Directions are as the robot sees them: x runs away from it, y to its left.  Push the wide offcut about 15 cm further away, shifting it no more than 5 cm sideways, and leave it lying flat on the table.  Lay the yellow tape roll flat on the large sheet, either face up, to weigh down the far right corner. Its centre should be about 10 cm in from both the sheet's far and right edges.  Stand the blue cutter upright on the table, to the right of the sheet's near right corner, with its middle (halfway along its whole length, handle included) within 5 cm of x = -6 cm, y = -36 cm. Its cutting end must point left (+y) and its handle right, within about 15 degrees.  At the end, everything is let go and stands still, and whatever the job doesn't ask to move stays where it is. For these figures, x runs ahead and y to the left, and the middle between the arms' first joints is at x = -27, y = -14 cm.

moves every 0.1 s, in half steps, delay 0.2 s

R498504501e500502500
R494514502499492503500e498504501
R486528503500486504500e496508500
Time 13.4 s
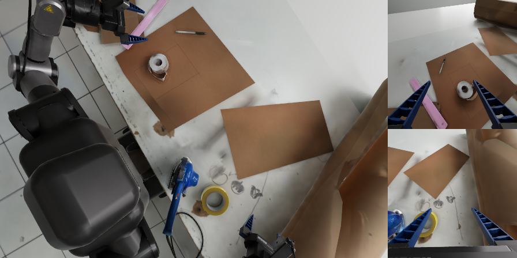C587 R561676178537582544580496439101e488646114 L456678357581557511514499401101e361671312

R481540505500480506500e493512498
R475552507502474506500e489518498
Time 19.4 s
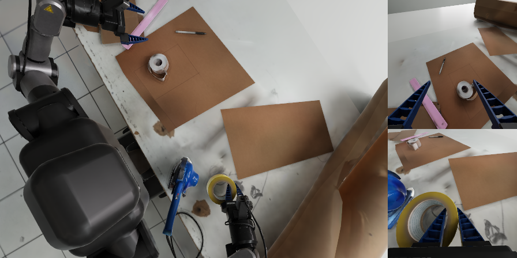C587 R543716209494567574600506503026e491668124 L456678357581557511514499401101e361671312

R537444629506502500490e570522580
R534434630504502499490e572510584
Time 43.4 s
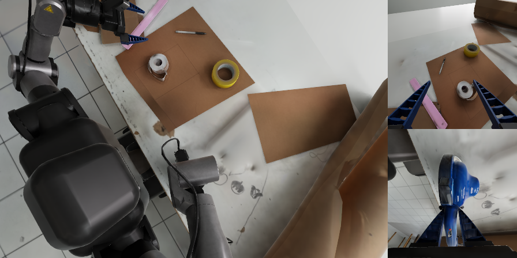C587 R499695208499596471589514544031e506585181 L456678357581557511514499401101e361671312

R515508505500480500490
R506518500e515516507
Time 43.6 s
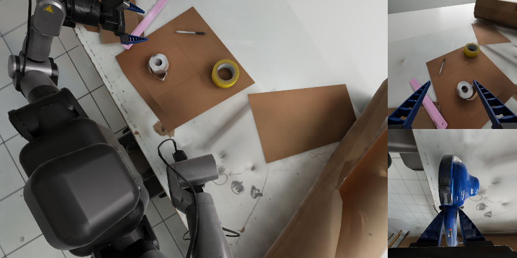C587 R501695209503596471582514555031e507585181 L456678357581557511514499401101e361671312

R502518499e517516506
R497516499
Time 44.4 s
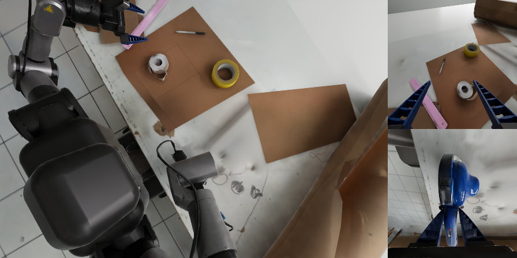C587 R502699209504596471581514557051e509588183 L456678357581557511514499401101e361671312

hold
hold
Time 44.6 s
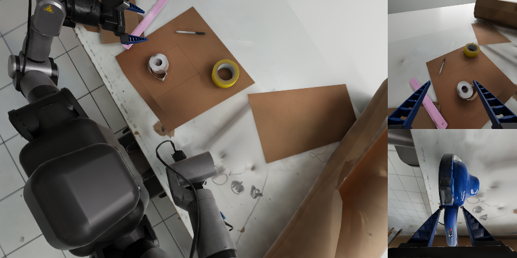C587 R502699209504596471581514556055e510588182 L456678357581557511514499401101e361671312

hold
R501490502498500501540
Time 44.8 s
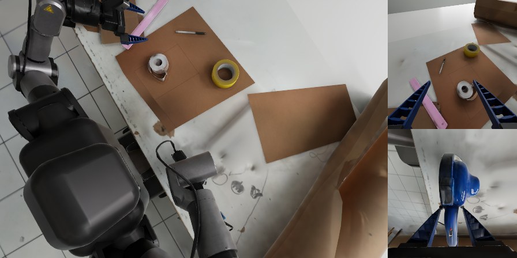C587 R502699209504596471581514557055e510589182 L456678357581557511514499401101e361671312

R500478506498500501540
R500472511502500499533
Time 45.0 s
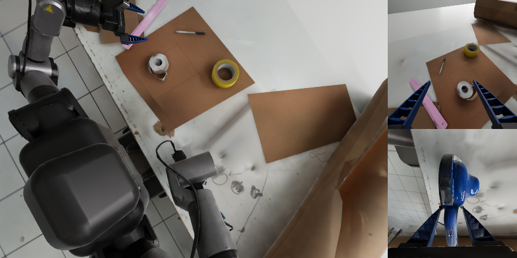C587 R502698209504596471581514556068e510589182 L456678357581557511514499401101e361671312

R500470513502500499514
R500470511
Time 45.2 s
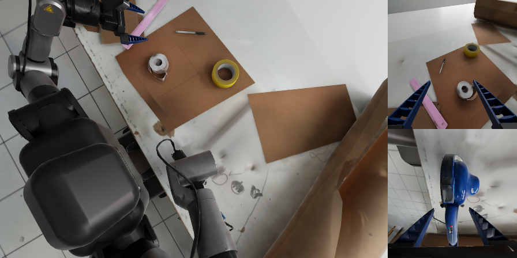C587 R502696210504595470581514556096e509588182 L456678357581557511514499401101e361671312

R500474511
R506474511
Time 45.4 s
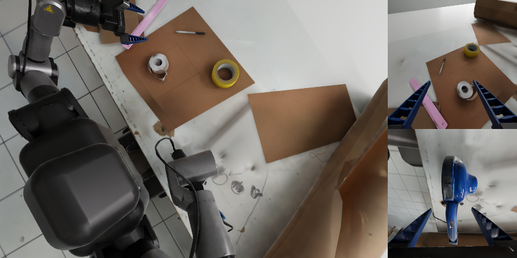C587 R502693210503595470581515556100e508587181 L456678357581557511514499401101e361671312

R511472511
R512470510
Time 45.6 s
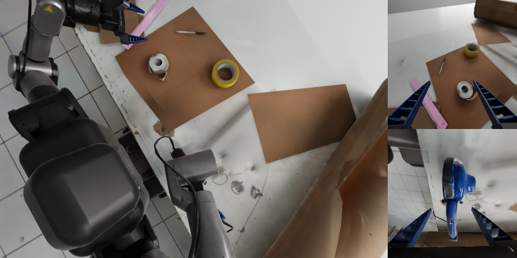C587 R502690211503595470581515557100e508586180 L456678357581557511514499401101e361671312

R512470508
R512472508
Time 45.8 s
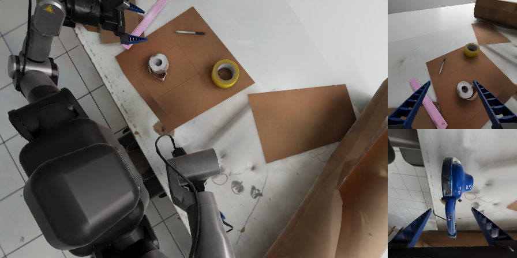C587 R503688212503595470581515557100e507586179 L456678357581557511514499401101e361671312

R512472510
R512472510
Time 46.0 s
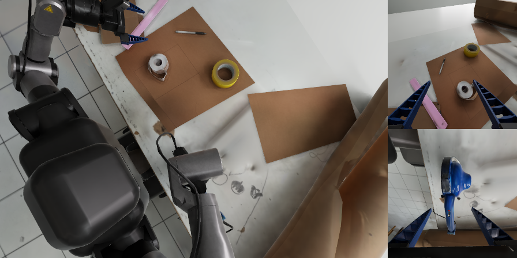C587 R504685213503595470581515556100e507586178 L456678357581557511514499401101e361671312

R510476509e482484498
R504488505e483484500
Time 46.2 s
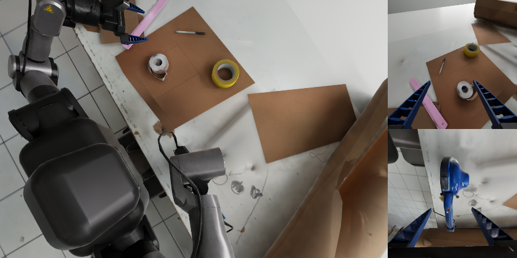C587 R506682213503595470581515556100e506585178 L456678357581557511514499401101e361671312

R503496501
hold
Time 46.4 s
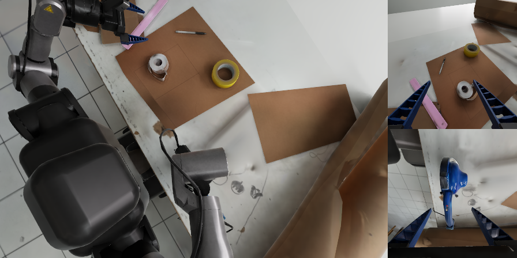C587 R506681214503596471581514557100e505584178 L456678357581557511514499401101e361671312

hold
hold
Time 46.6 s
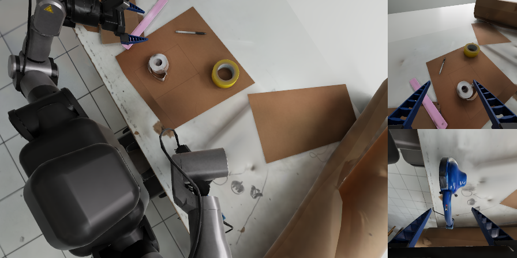C587 R506681214504596471581514556100e505583178 L456678357581557511514499401101e361671312

hold
hold
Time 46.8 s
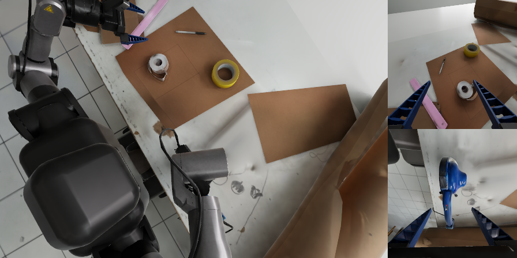C587 R506681214504596471581514556100e504583178 L456678357581557511514499401101e361671312

hold
hold
